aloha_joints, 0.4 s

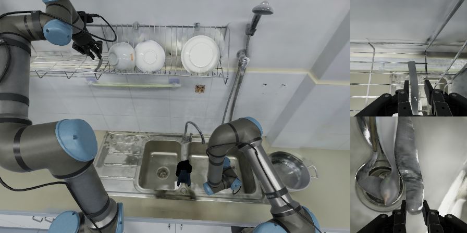R joints -65 -162 -120 10 91 91, 427 -320 -166, -5 -2 -100, -92 -40 5, 31. L joints -74 -104 -52 -95 82 12, 669 389 714, 38 -5 -93, 3 -100 6, 31. Camera -104 -39 1162, 67 4 -75, 5 -100 0
[-1.294, -1.823, -0.902, -1.651, 1.439, 0.204, 0.35, -1.136, -2.828, -2.092, 0.171, 1.594, 1.588, 0.35]

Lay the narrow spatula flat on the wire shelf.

[-1.290, -1.848, -0.818, -1.712, 1.437, 0.207, 0.34, -1.136, -2.793, -2.114, 0.157, 1.594, 1.588, 0.01]
